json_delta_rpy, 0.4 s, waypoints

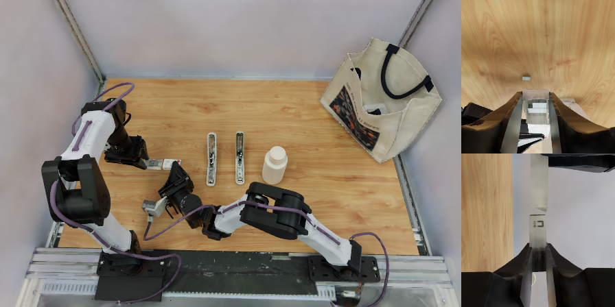R 272 200 113, 79 62 -2, 1 2 100, 15. L 284 301 121, -1 -1 -100, 100 -6 -1, 27. Camera -174 10 970, 50 2 -86, 2 -100 -1

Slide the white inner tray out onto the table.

{"right": {"position": {"x": 0.0, "y": -0.1, "z": 0.0}, "grip": 0.13}, "left": {"position": {"x": 4.7, "y": 3.2, "z": 0.9}, "rotation": {"roll": 0.1, "pitch": -0.4, "yaw": -0.7}, "grip": 0.28}}
